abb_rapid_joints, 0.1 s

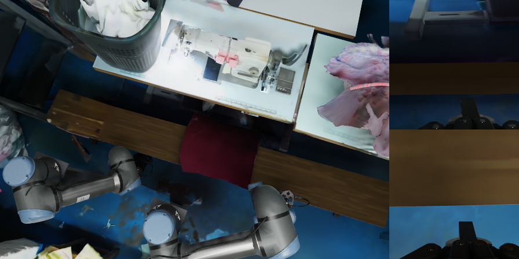R joints -143 -166 -98 4 100 -57, 291 -829 413, 26 -5 -97, 6 -100 7, 0. L joints -138 -221 -66 58 131 -37, 303 13 192, 82 7 -57, 9 -100 0, 0. Camera 170 -370 2155, 19 7 -98, 36 -93 0
T_ROB_R: MoveAbsJ [-143.4,-165.7,-97.7,4.4,100.3,-57.3], vmax, fine, tool0;
T_ROB_R: g_MoveTo 0.3;
T_ROB_L: MoveAbsJ [-137.6,-221.4,-65.8,58.4,131.1,-37.5], vmax, fine, tool0;
T_ROB_L: g_MoveTo 0.0;

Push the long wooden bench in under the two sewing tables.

T_ROB_R: g_MoveTo 0.1;
T_ROB_L: MoveAbsJ [-137.2,-221.8,-65.1,58.5,130.8,-37.1], vmax, fine, tool0;
